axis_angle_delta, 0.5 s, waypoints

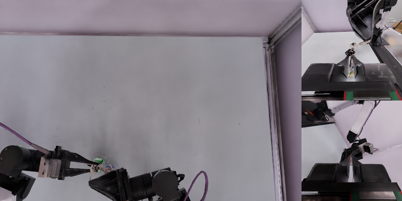R 258 -3 250, -28 96 -1, 42 13 90, 7. L 304 16 185, -10 -100 -1, -100 10 3, 13. Camera 322 -140 1016, 20 0 -98, 2 -100 0

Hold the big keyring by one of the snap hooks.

right position: 0.0 0.0 0.3; rotation: 0.19 -0.85 0.49 1.1; gripper: 0.0
left position: 0.1 0.0 0.6; rotation: -0.27 -0.67 0.69 1.0; gripper: 1.3
